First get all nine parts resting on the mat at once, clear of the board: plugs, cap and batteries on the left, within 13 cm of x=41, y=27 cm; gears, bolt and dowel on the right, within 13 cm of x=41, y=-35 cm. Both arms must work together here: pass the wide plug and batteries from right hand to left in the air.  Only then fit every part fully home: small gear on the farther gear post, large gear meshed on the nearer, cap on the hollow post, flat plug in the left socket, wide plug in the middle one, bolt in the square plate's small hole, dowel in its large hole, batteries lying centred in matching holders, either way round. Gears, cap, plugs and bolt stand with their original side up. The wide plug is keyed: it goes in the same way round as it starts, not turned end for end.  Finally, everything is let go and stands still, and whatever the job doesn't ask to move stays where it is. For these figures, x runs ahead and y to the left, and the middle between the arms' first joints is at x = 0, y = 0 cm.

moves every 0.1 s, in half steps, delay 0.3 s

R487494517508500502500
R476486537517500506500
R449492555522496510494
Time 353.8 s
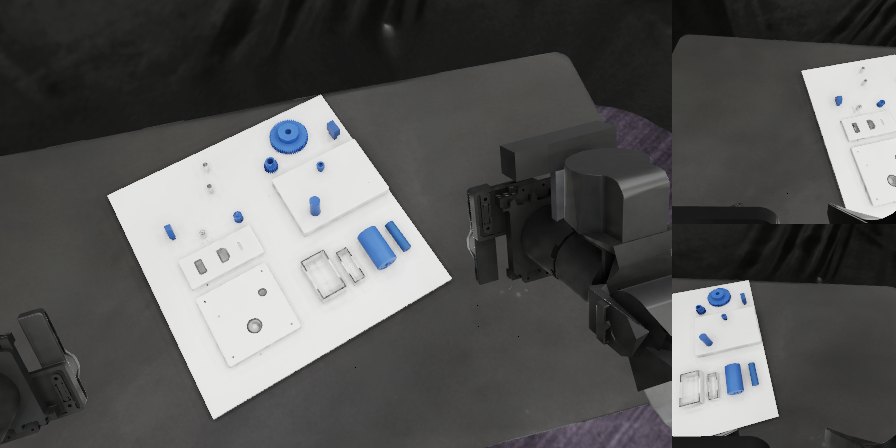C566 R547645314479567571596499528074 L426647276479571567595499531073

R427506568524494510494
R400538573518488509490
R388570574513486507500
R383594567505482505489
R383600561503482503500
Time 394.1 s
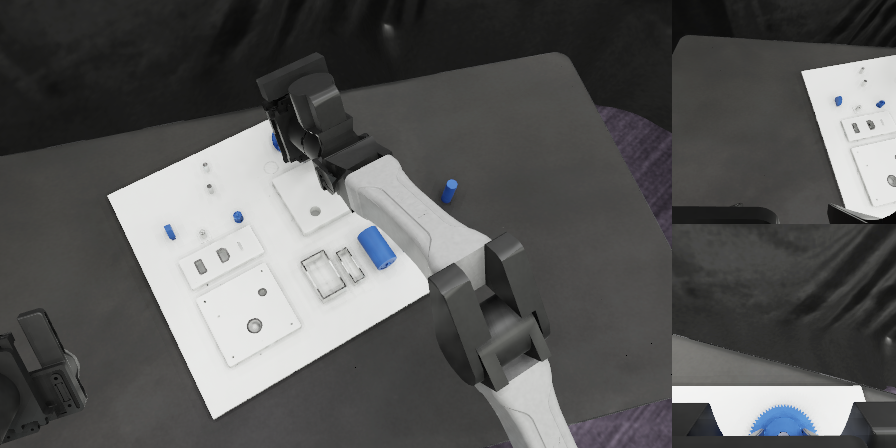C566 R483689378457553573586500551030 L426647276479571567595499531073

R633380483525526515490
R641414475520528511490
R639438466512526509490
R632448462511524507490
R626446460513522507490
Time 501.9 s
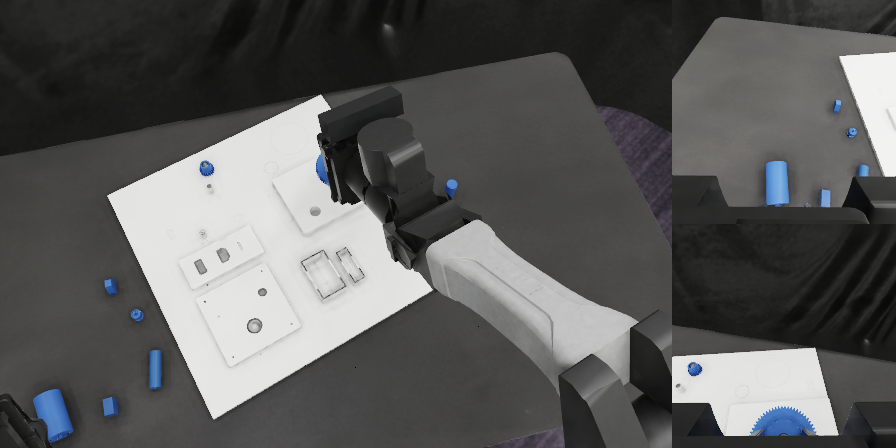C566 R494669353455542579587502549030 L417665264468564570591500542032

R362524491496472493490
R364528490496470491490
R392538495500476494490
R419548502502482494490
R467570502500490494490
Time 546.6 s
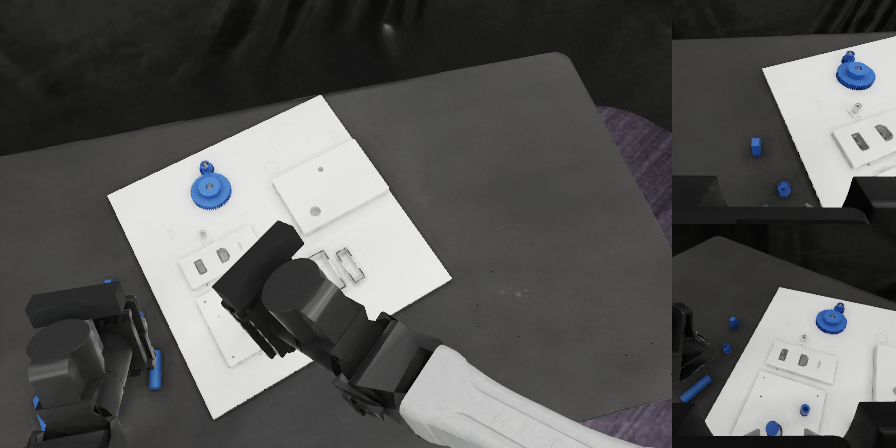C566 R483666302439555556569502573037 L433687300485557581598500518032

R660500506491542494500
R656496505493540494500
R654496505493538494500
R652498504494538492500
R650500502492536492500
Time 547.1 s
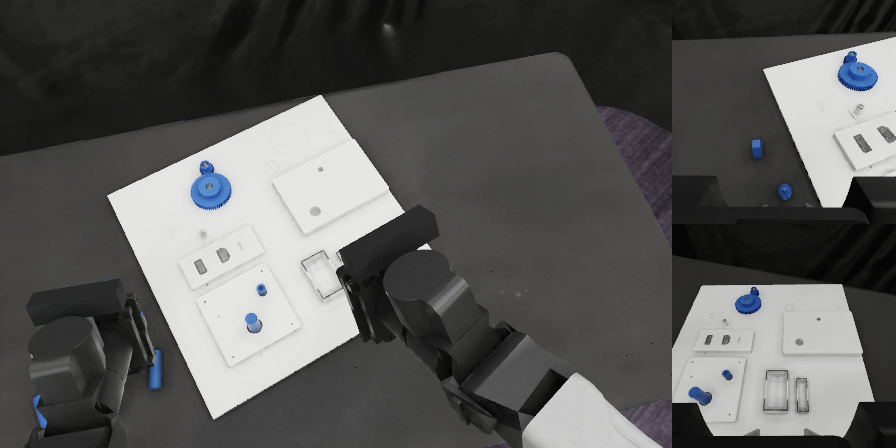C566 R518662306461558572589503546037 L433687300485557581598500518032

R649502499492534492500
R649502499489532493500
R645504498489530493500
R642500502491530494500
R639492507495530495500
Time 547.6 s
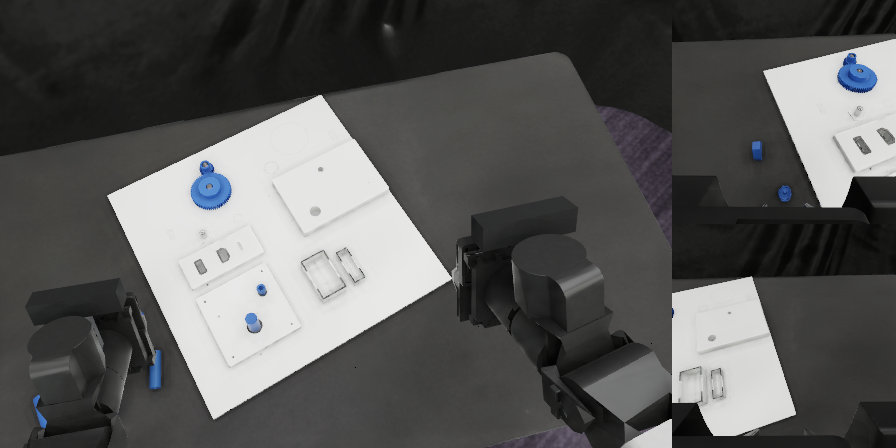C566 R548660309485560579599502517037 L433687300485557581598500518032

R620490517502528494500
R602488529510524494500
R555510518503510497500
R522530510499502498500
R500526508499494498500
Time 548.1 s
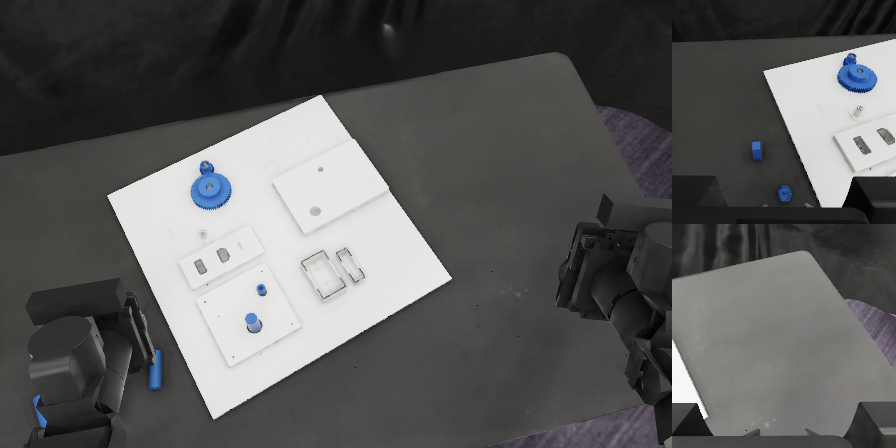C566 R579662309512564576599500484037 L433687300485557581598500518032

R496518509501492498500
R496502515504492499500
R497496518507492498500
R497496518507492498500
R495496517505492497500
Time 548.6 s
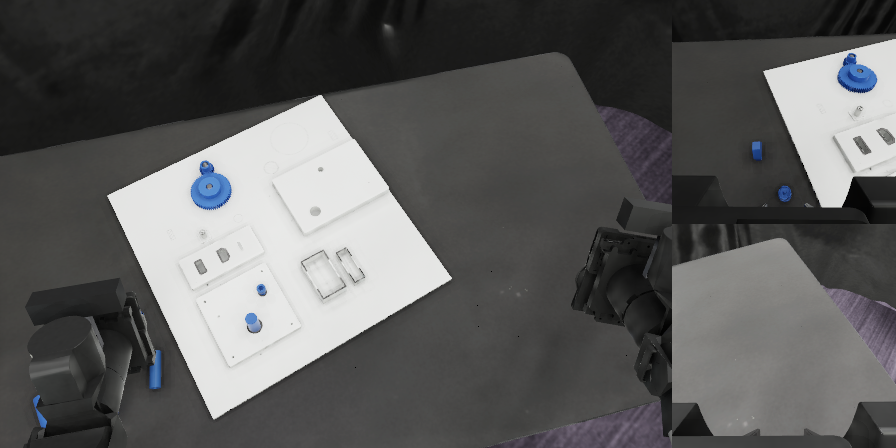C566 R581666308513567573598500482037 L433687300485557581598500518032

R496498514505494497500
R497498510
R501498504
hold
hold
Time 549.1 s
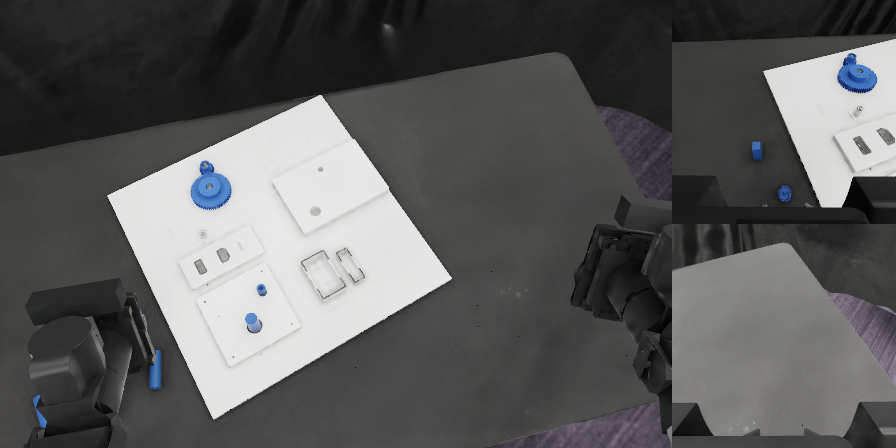C566 R581666310512565575599500485037 L433687300485557581598500518032

hold
hold
L497502512504502499500
L494504523506500500500
L490510530506500500500
L488512532
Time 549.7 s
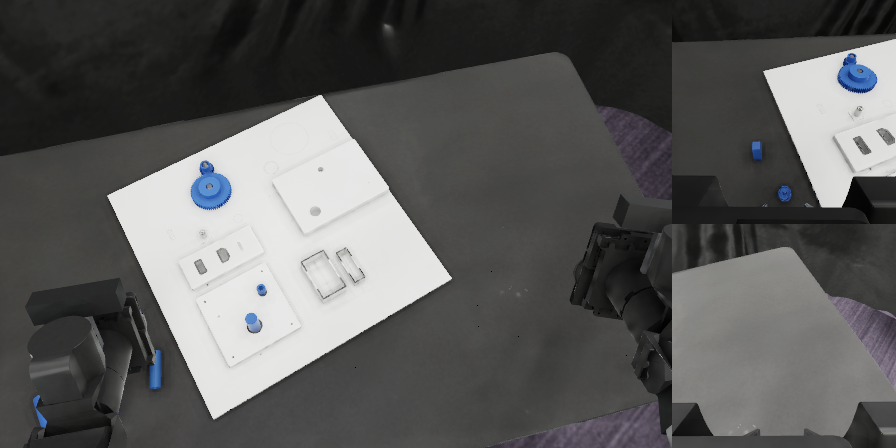C566 R581666311512564576599499486037 L433687300485557581598500518032

L490506524
L492508514
L494508509
L495512505
L496516499500500500500
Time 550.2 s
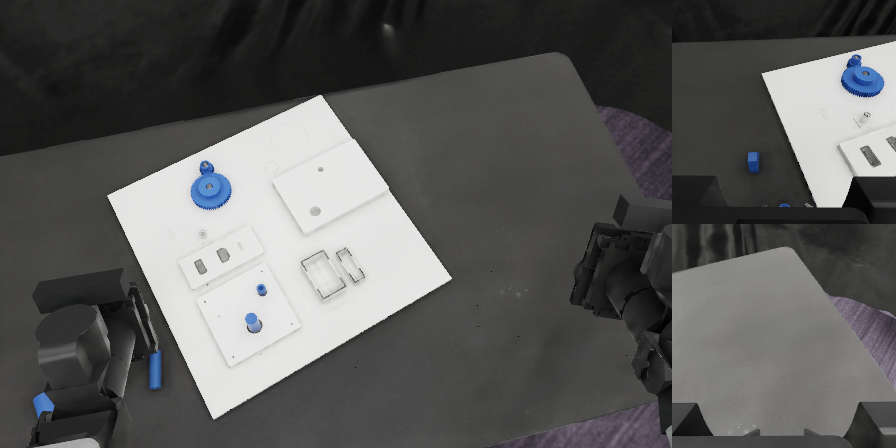C566 R581666311511564576599499486037 L432690305485555582598500518032

L497518495498500499500
L498522491496500499500
L499520489
L497516489
L497512489
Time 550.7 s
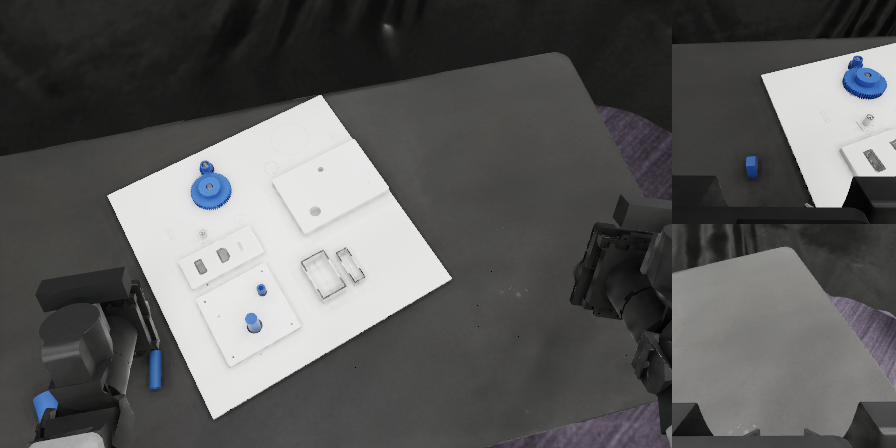C566 R581666311511564576599499486037 L432692306484555582598500518032

L497512489
L499512489
L499514489
L499514487
L499514487
L501514488
L500510492
L499504496
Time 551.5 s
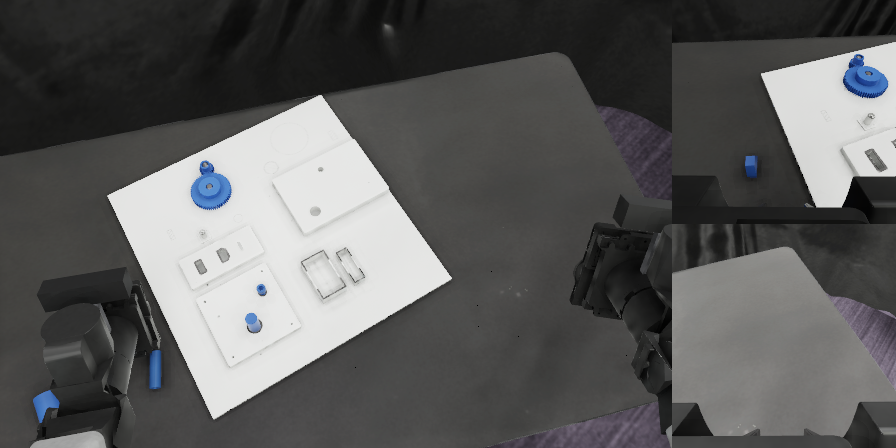C566 R581666311511564576599499486037 L432693306485555582598500518032

hold
hold
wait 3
L500500500498500499474
L500500500498500499474
L500500500498500499487
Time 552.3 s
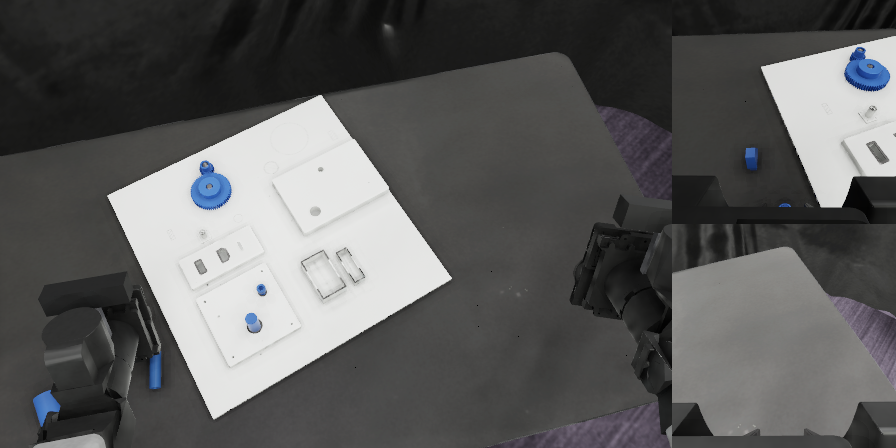C566 R581666311511564576599499486037 L432694305485556582598500518025

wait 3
L500486500
L500474500
L500454500
L500436500
L506412508506502502490
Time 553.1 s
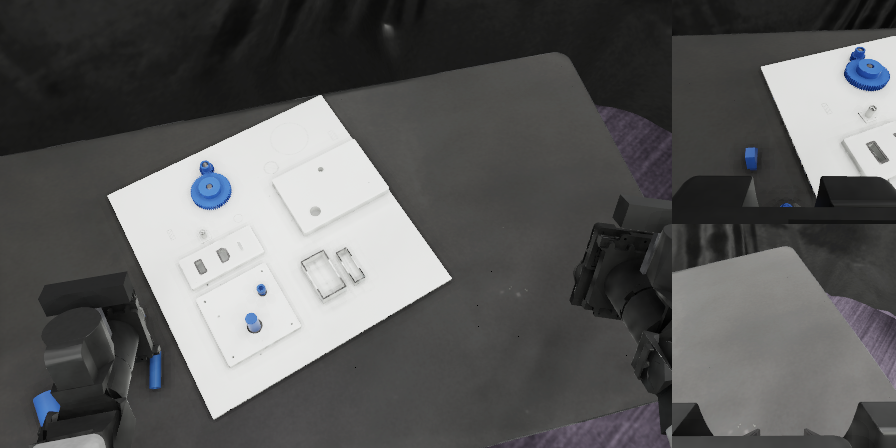C566 R581666311511564576599499486037 L432694305485556581598500518010

L510392523512502503490
L540390568522510504490
L565398606528518503490
L592418629530524504490
L603446636528526503490
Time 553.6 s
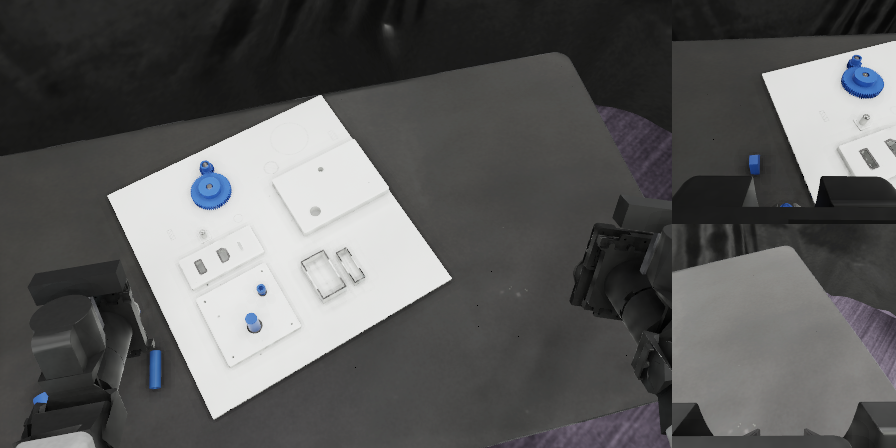C566 R581666311511564576599499486037 L432685308485556581598500518010

L589476620526522503490
L573484608526518503490
L543498573522510502490
L523510547518504501490
L511520521510502501490
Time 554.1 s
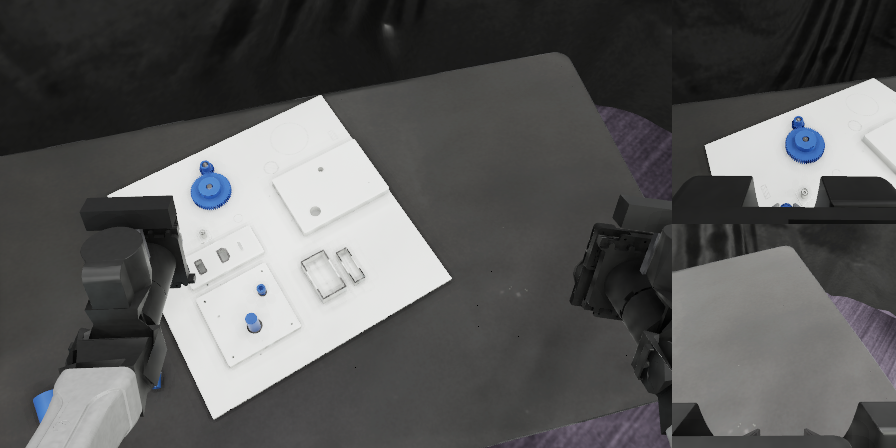C566 R581666311511564576599499486037 L449679330498546589600500502010

L509532506502502501490
L508524500
L508514500
L508504502
L509500504
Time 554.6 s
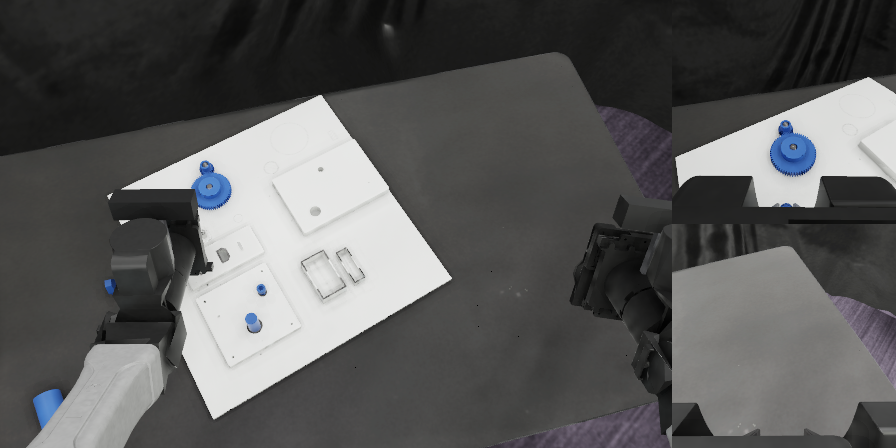C566 R581666311511564576599499486037 L451685334500545589600500501010

L509500504
L509500504
L508500502
L508502500
L506502500
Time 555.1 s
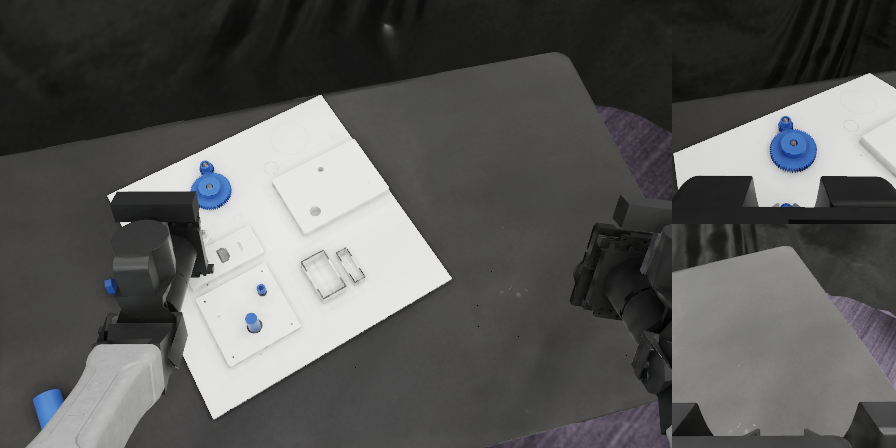C566 R581666311511564576599499486037 L451685334500545589600500501010

L504500501
hold
hold
hold
L500504500
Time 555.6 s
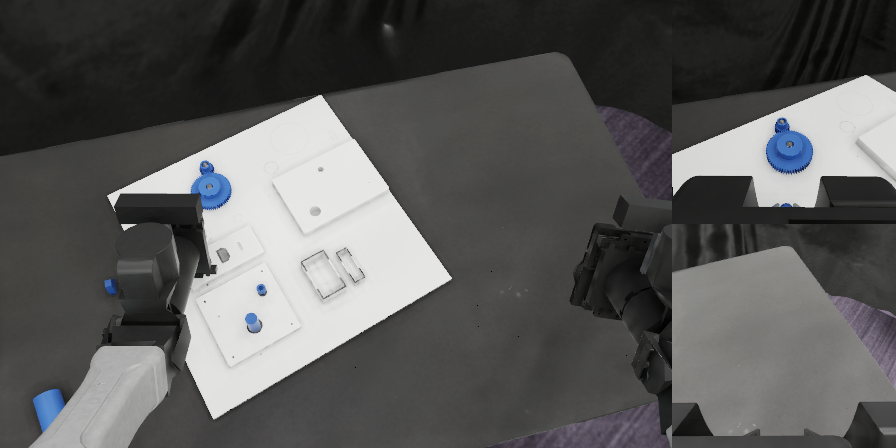C566 R581666311511564576599499486037 L452686334500544590600500500010

L502508501501498498490
L502510499
L501512498499498496490
L501512498
L500508500
L500508500
L498508499
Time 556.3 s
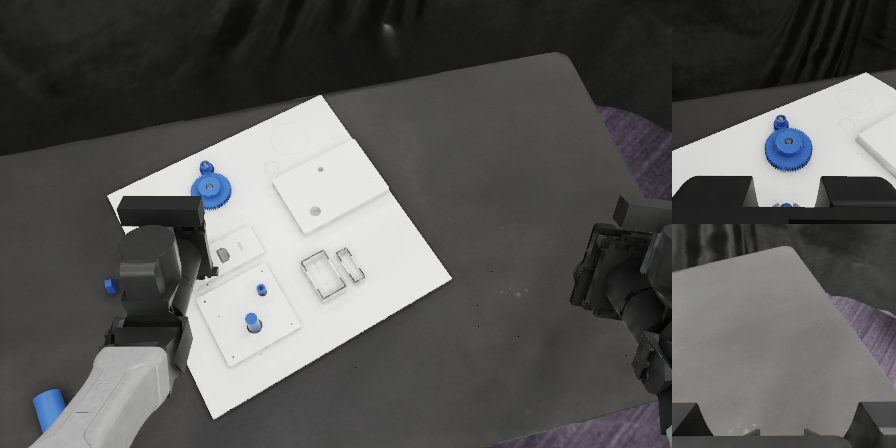C566 R581666311511564576599499486037 L452688334500544590600499500010

L499508502
L499508504
L499508502
L500506500
L500506500
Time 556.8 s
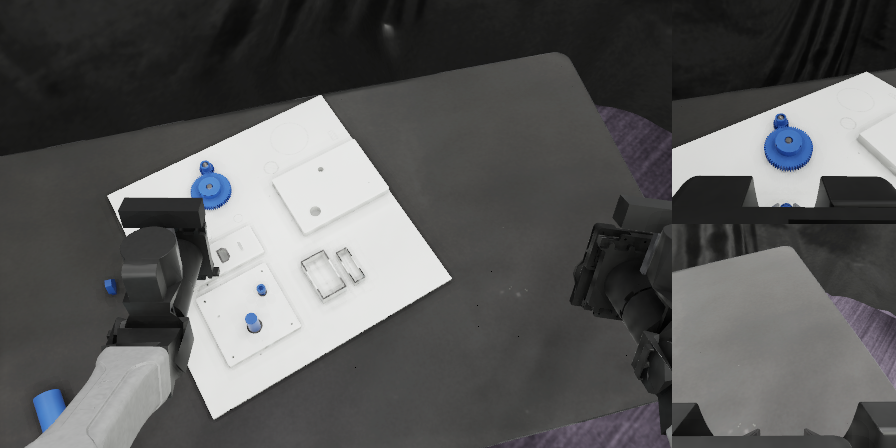C566 R581666311511564576599499486037 L452688334500543590600499500010

L499506498
L499506498
L499506498
L499506498
L499506498
L499506498
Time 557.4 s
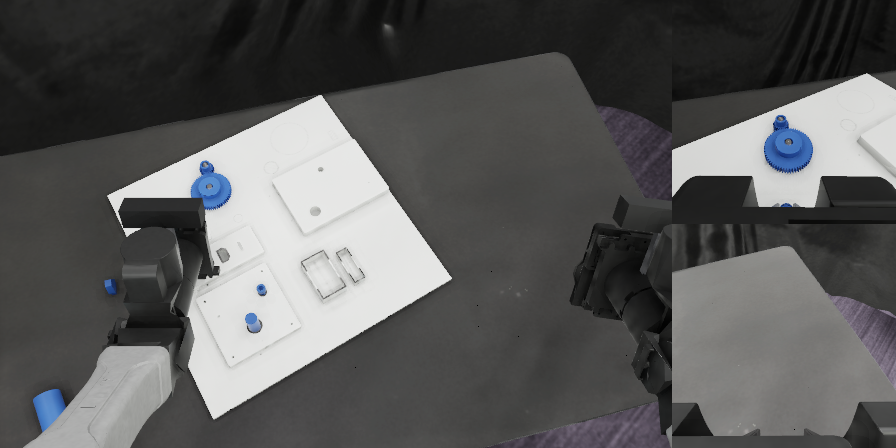C566 R581666311511564576599499486037 L452688335500542591600499500010

L499506498
L499506498
L499506498
L499506498
L500508500
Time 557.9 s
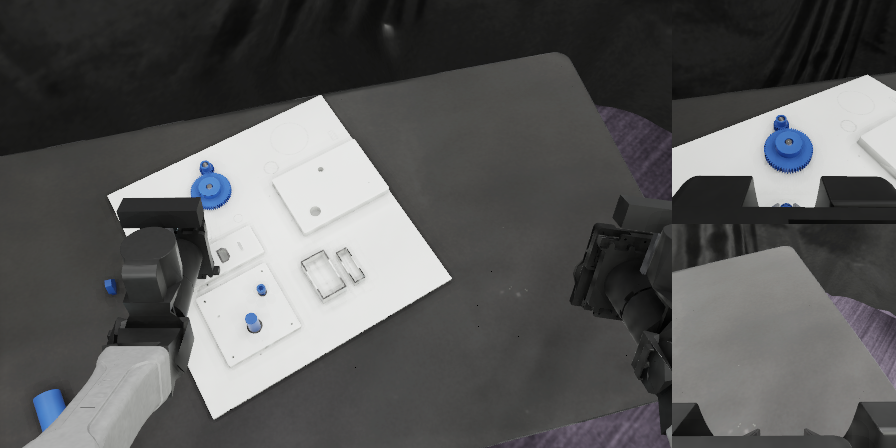C566 R581666311511564576599499486037 L452688335500542591600498501010

L500510500
L500508500
L501506498
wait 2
L501502498496502501490
L501502498493502502490
L501502498489502503490
L501502498489502503490
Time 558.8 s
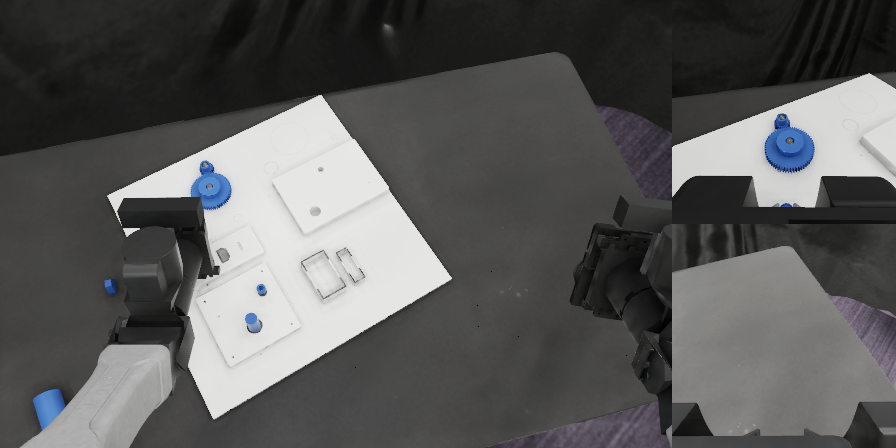C566 R581666311511564576599499486037 L452689335500543590600498501010

L501500498488502505490
L501500498488502505490
L499502498488502505490
L499502498488502505490
L499502498488502505490
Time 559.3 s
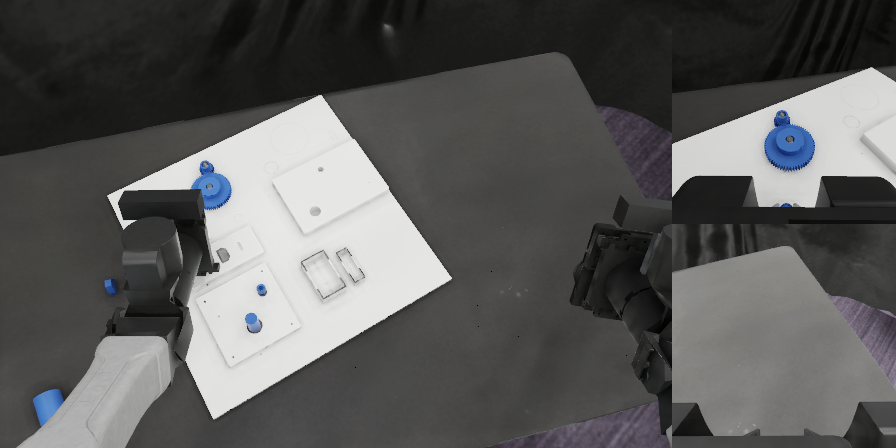C566 R581666311511564576599499486037 L452689335500549587600498501010

L499504498488502505490
L499504498490502506490
L499504498495502505490
L499504498497502505490
L499504498498502506490
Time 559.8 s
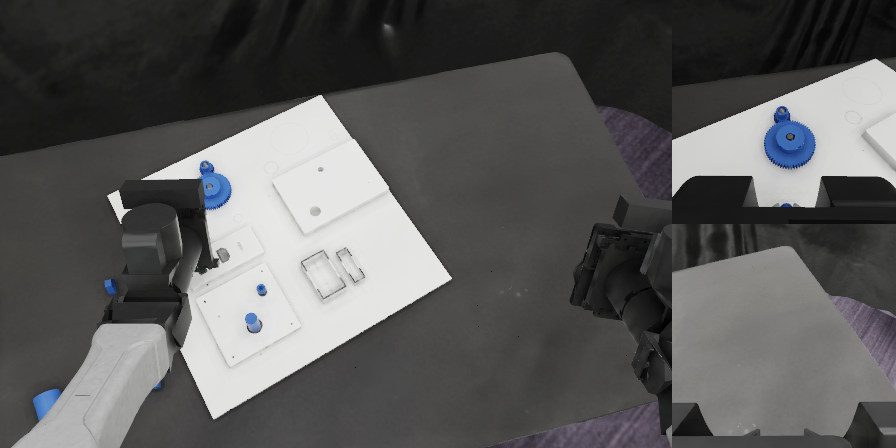C566 R581666311511564576599499486037 L452689335500555584600498501010

L499504498498502506490
L499504498
L499504498
L499504498
L501504498
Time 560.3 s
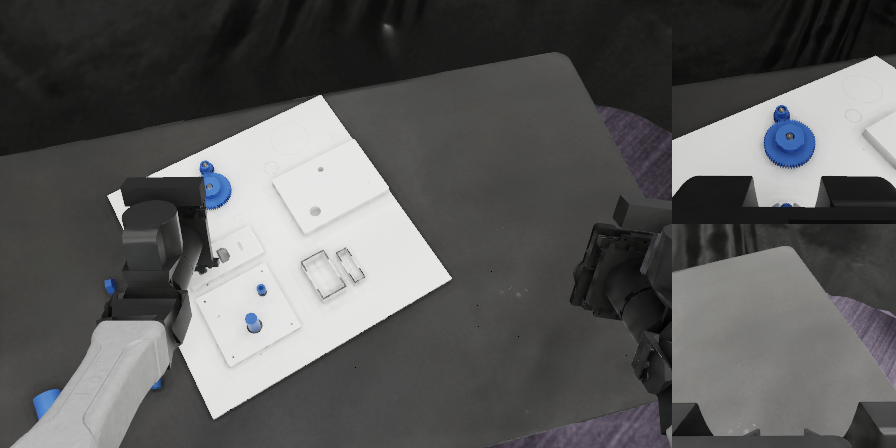C566 R581666311511564576599499486037 L452689335500555584600499500010

L501504498
hold
L501504498
hold
L501500498
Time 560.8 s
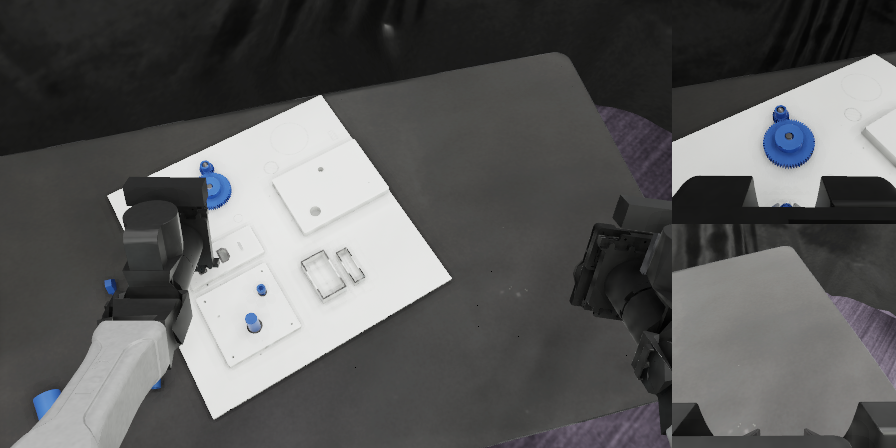C566 R581666311511564576599499486037 L452689335500555584600500500010

L501498498
L501498498498500499523
L501498498498500499523
L501498498498500499521
L500484508
L498476514508500500500
L498476514508500500500
L498476514508500500500
L498476514508500500500
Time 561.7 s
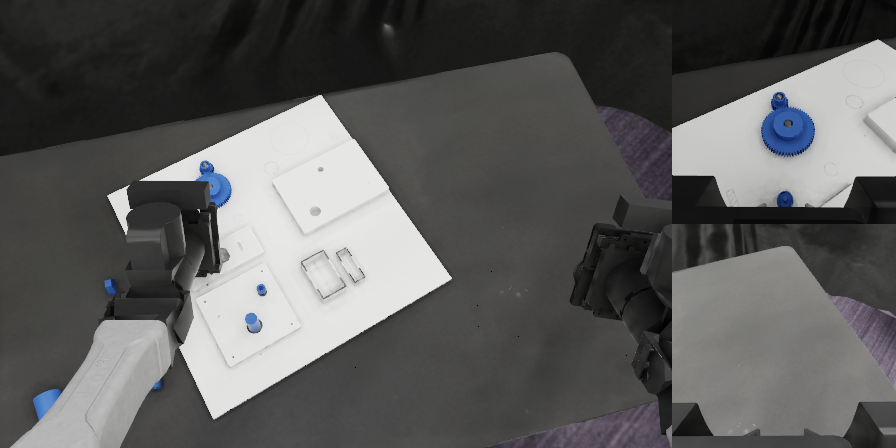C566 R581666311511564576599499486037 L452692333500559581600500499033

L499478512508500500500
L499480510508500500500
L498470508506500500500
L498458508508500500500
L496442507508500500500
L497428505506500500500
